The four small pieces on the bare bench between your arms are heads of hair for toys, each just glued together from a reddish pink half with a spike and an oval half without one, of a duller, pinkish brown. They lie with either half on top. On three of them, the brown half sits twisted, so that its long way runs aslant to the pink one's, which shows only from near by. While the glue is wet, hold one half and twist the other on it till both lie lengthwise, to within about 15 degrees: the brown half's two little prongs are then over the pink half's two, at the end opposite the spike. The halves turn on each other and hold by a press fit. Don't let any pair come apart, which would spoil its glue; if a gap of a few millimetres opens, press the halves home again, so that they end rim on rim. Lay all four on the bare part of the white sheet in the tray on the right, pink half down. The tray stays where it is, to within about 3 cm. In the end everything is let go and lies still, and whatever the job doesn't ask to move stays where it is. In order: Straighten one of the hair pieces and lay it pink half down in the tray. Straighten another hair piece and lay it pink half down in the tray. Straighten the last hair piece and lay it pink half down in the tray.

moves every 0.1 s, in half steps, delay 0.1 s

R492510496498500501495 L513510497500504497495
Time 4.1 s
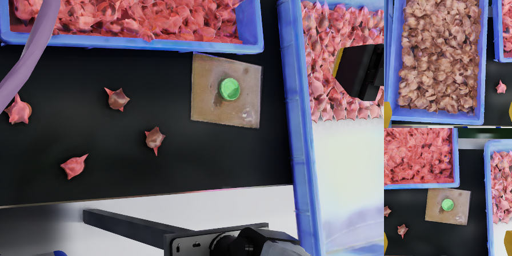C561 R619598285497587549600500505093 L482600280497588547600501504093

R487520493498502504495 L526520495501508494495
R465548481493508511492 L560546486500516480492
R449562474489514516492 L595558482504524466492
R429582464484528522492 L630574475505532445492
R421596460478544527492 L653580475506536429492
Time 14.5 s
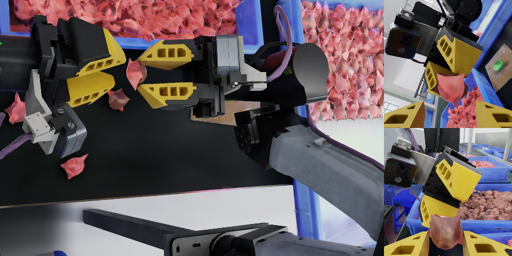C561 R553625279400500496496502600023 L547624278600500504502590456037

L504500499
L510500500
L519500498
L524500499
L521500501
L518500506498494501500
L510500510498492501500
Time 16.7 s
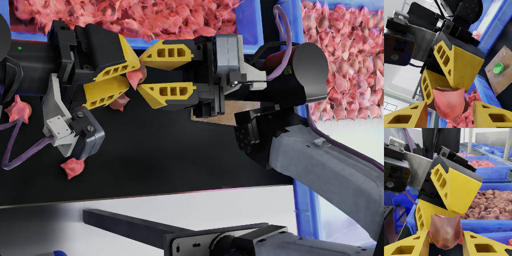C561 R553625279400500496496503600023 L552624277600500504501590456030

L500500500499500498492
L500500500499500498492
L500500500499500498492
R500504497 L500504497500502500492
R500504497 L500504497500502500495
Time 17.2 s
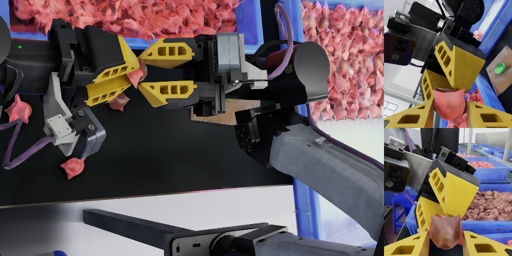C561 R553625280400500496496502600023 L552623278600500505502589455023

R500504497 L500504497500502500495
R500504497 L500504497474502500506
R500504497 L500504497448502498500
R500504497 L503504498415500498500
R500504497 L504504499391500496500
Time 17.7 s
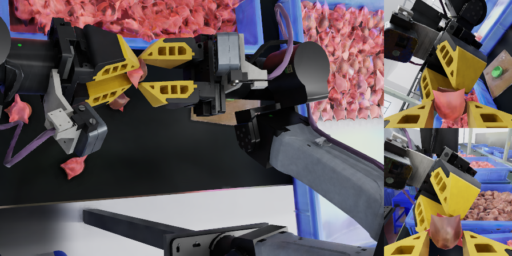C561 R553625280400500496496502600023 L552623278600500505503583445023

R500504497 L504504499375500496500
R500504497 L503504498365502496500
R500504497 L503504498374502494500
L503502498382502495500
L503502498419502497500
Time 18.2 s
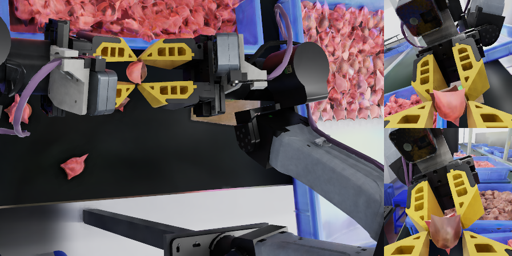C561 R553625279400500497497502600023 L552623279600500505505529404023

L503502498450502498500
L503502498474502500500
L503502498486502501500
L503500498493502501500
hold
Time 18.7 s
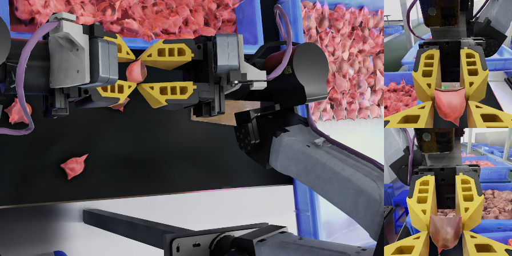C561 R553625279400500497497503600023 L552623279600500505505502400023

hold
hold
hold
hold
hold
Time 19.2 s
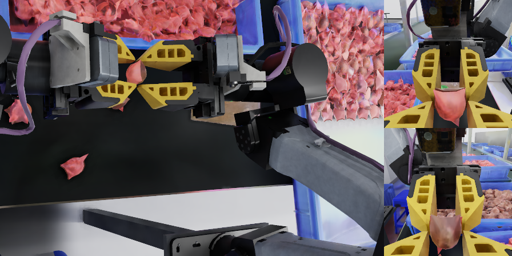C561 R553626279400501497497503600023 L552623279600500505505500400023

hold
L500498500500500500514
L500498500502500499514
L500498500502500499509
L495498504
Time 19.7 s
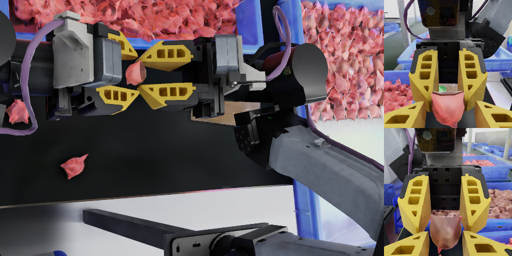C561 R553626279400501497497503600023 L553623278600500504504499400036

L495498504
L495498504
R514496502502506499500 L480500503503492500500
R528496504502510499500 L464502503501486502500
R565500502492532499500 L440512498481464502500
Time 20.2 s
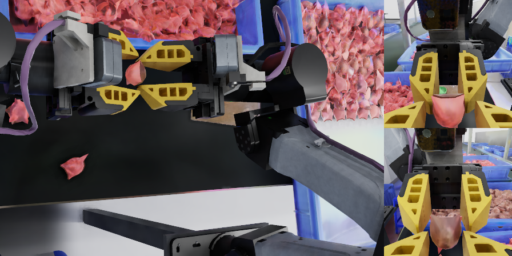C561 R553625279400501497497503600023 L552622279600500505505500400036

R599506504483550498500 L423528492460444503500
R628516499463576498500 L425560488426426506500
R642520501449594499500 L431582496401414509500
R644534497432604504500 L442612500379412518500
R643550495420606511500 L444642500363412526500
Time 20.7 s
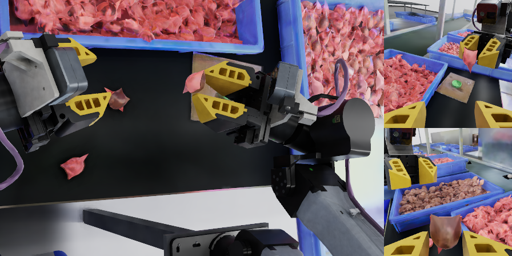C561 R575623277407502537537511592023 L540621277592506538539482410036

R639570493408606518500 L449666494355416544500
R638586489400608527500 L455664484356422559500
R636592483395606534500 L452656474373432584500
R638580479397606537500 L443662466383440601500
R642564471400604535500 L437664458405452612500
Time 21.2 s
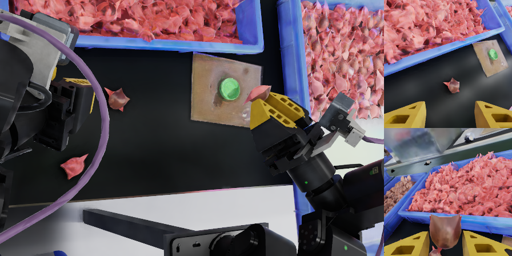C561 R605631275456528586583549526023 L537645280556570545583453470036

R643558462403600532500 L430652456426464616500
R648558456403596532500 L434618460453476592500
R652560451402594530500 L439584471473484566500
R656556447401588529500 L448544479488488540500
R662548445400584525500 L463522485494494525500
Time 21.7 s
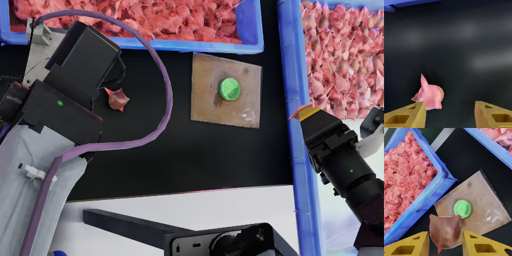C561 R631638271494569573566557452023 L531666275512597523599490491036

R667550441404574519500 L473514485495496516500
R665552438407568517500 L479514483493498513500
R636580437416552512500 L481514482491500512500
R610604443422540510500 L482514481491500512500
R563614451438524508500 L487514483492500509500
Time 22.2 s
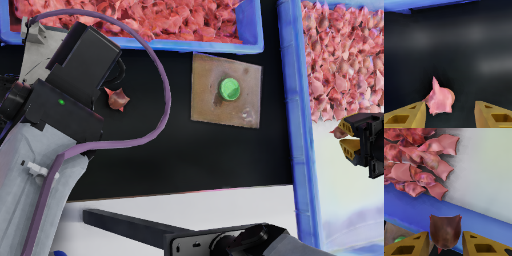C561 R663651266502597523530521407023 L529666276507597524600495493036

R538606461452516504500 L488512484493500508500
R524568476475510497500 L491508489494500505500
R520546487487506493500 L494506492
R510534487492506496500 L497504492
R505532486492504499500
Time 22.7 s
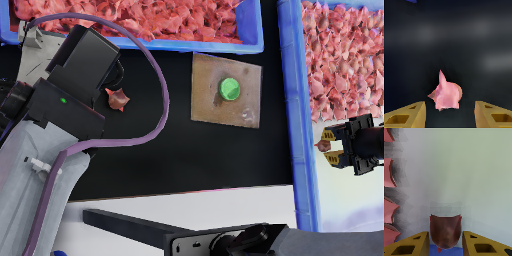C561 R669667262501600501522501402023 L528668274503598521600498493036

R502528486493504501500
R499522486491504502500
R498516484491504502500
R495516484492504503500
R495514484492504503500
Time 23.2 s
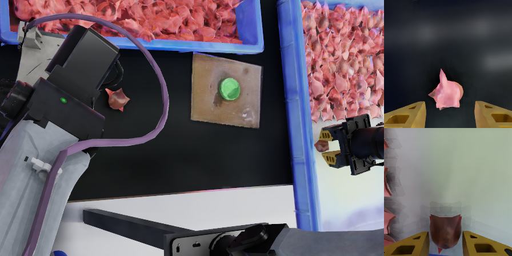C561 R670669262502600501522500402023 L528668274503598521600498493036

R495514484492502503500
R496512485492502503500
R497508490494502502500
R497504492
R496500495
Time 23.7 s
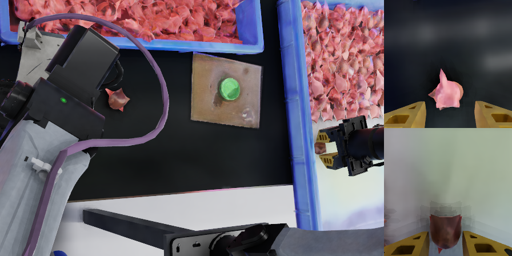C561 R670671261501600498521498402023 L528668274503598521600498493036

R498500497
hold
hold
R497500500501500502514 L500504497
R497500500501500502514 L499508496498500501500
R497500500501500502510 L498518494494500502500
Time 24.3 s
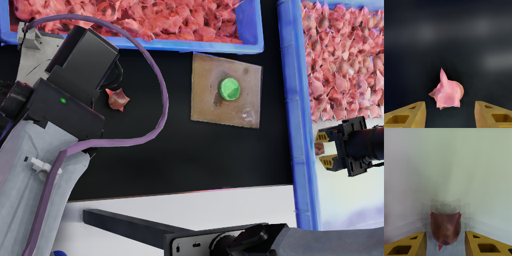C561 R670671261501600498520497402032 L527668274503598520600499493036

L499526496491498505500
L499530496491498505500
L500530497492498503500
L502522503
L504520505
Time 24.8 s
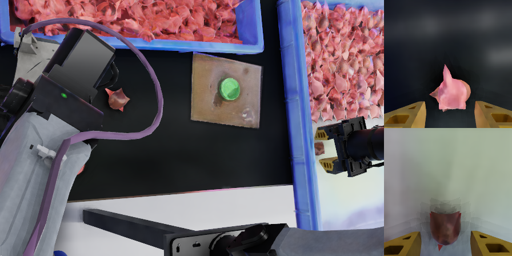C561 R669671261501600498520497402037 L526672272500599515600501494036

L504516505
L506510508
L507506509
L507506509
L507506509
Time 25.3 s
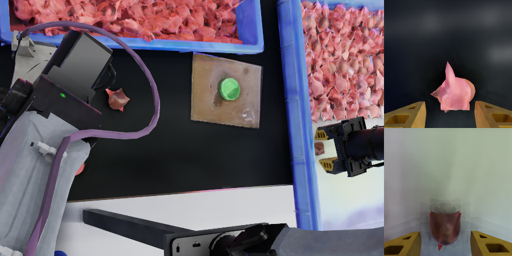C561 R669671261501600498520497402037 L526673271499599514600502494036

L506506508
L505504506
L502502503
hold
hold
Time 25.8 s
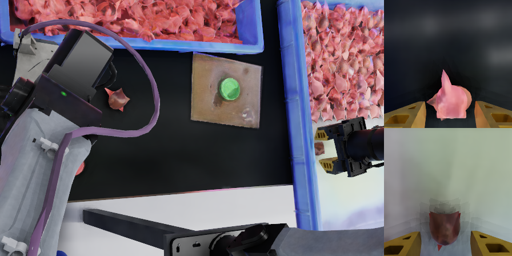C561 R669671261501600498520497402037 L527674272500599515600501494036

hold
hold
R500484500 L499500498500500500495
R500468500 L499500498500500500495
R495428504512502496500 L500500500500500500492
R496386508525504493500 L500498500500500500492
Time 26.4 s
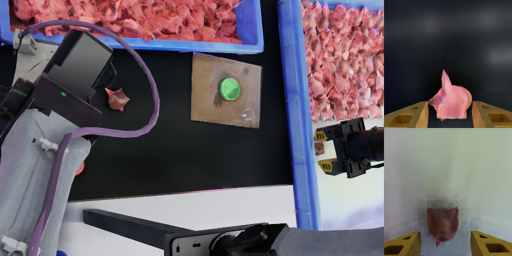C561 R668671260499600497520497402037 L527674272500599515600501494031

R467352523550496486500 L501498502500500500492
R432344533566488484500 L501498502500500500492
R378378542579470484500 L501498502500500500492
R342420544584456491500 L501498502500500500495
R325448555591438490500 L501484502500500500495
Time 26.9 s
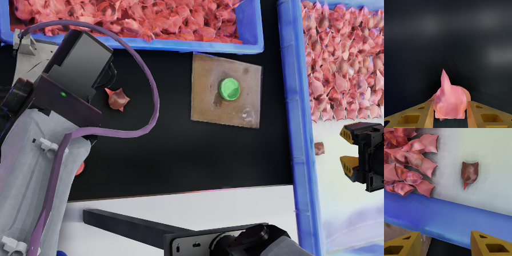C561 R656647261508595531525528407037 L527674272500599515600501494023

R333444569602428484500 L501470502500500500506
R344432576608418479500 L504438505510484477500
R349422577612410478500 L506408508518468455500
R354416573610402478500 L513384510531452423500
R355414567608394479500 L508388504532444404500
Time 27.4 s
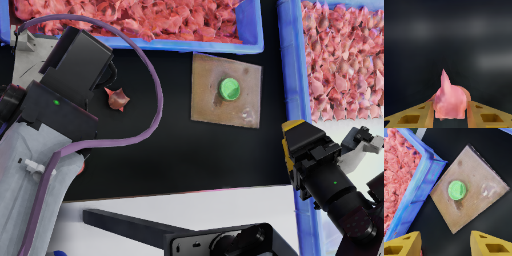C561 R621644266487564576558567454037 L528666273510597522599489502023

R354408560605390482500 L518400501532450391500
R355402552606386481500 L535396516539458381500
R355396544606384483500 L552380531549478374500
R355396539607382488500 L559364540558494369500
R351396533609380491500 L575344548564528374500
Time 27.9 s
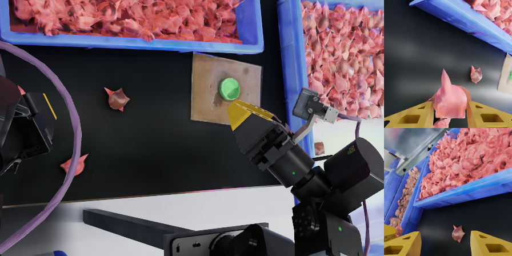C561 R594639275434528570562573529037 L528652272552569551568430524023

R337394525614374497500 L587324547573556382500
R333396516612376501500 L602324540573578405500
R339392514613384508500 L611336525575594421500
R377402504600412511500 L602362507567588440500
R425422492580444511500 L595378495564582455500
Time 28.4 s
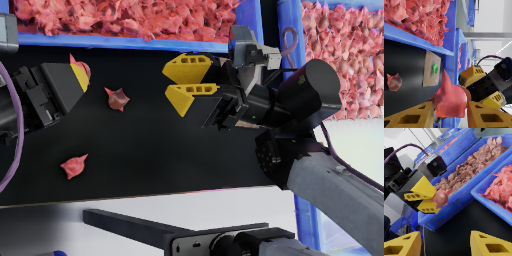C561 R564634281401507515516557581037 L540640281585522547522403505023

R464442490557470509500 L573390489561564468500
R481460495541482507500 L542402485555542480500
R489472499531490504500 L512418483546520487500
R491474502525492503500 L504438489535512493500
R490476503522494503500 L504452495529508495500
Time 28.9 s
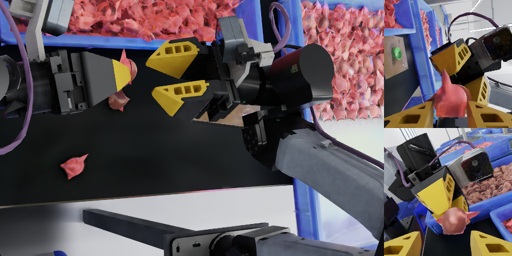C561 R558628279400502499500540592037 L551631281597501524505401486023

R491476505521494504500 L503458498525506496500
R492480503518496504500 L502464499520504497500
R497488502511498501500 L500474500513502497500
R498492501 L499484498507500499500
R498496501 L498494501
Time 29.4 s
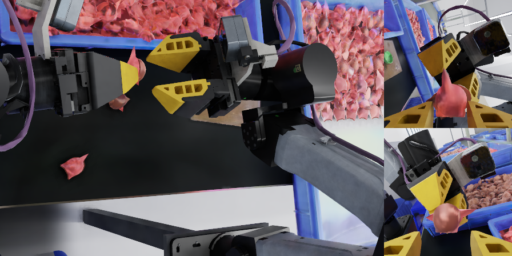C561 R557626280400501497497530595037 L552625280598497520502403475023

hold
L498504504
L500506503
L500506503
L500506503
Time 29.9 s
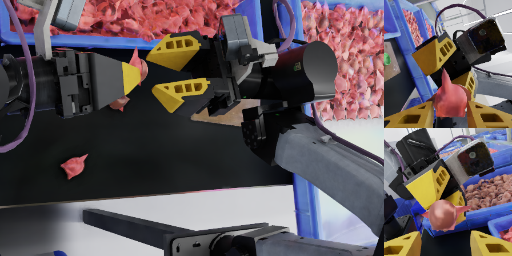C561 R557626280400501497497531595037 L552624280598496520502404473023

L500506503
L500506503
L498504501
hold
hold
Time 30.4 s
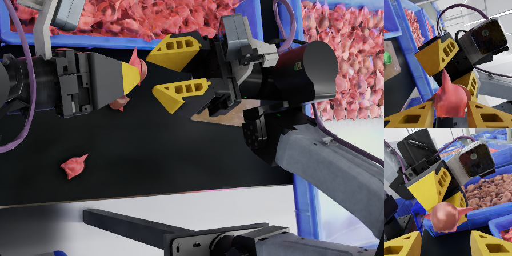C561 R557625280400501497497531595037 L552625280598497520502403474023

hold
hold
R490498500497500500500
R482496499494500499500
R476496501493502501500
R476494506493504501500
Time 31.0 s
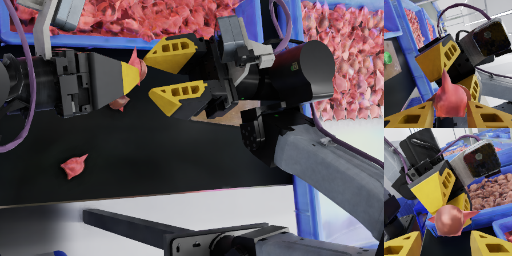C561 R555625279400501494495532595037 L552625280598497520502403475023

R485496509493506501500
R494496512496506501500
R499496511497506500500
R499496511
R500496510
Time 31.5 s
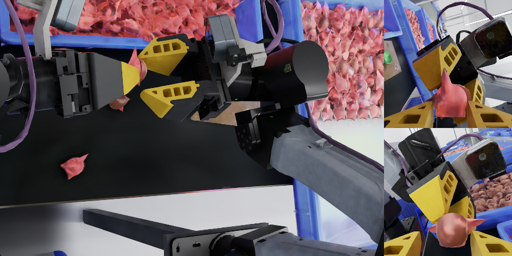C561 R553625278400501494495534594037 L552625280598497520502403475023

R500498510
R501498507
R499500506
hold
hold
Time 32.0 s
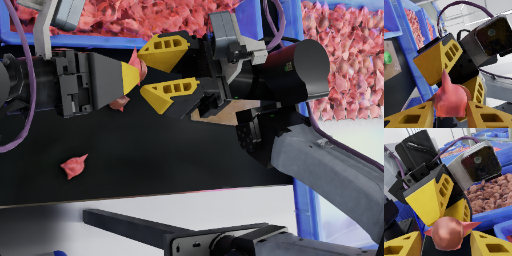C561 R553625279400501497497534594037 L552625280598497520502403475023

hold
hold
R500500500498500501495
R500500500498500501495
R500500500500500500492
R500500500503500500492
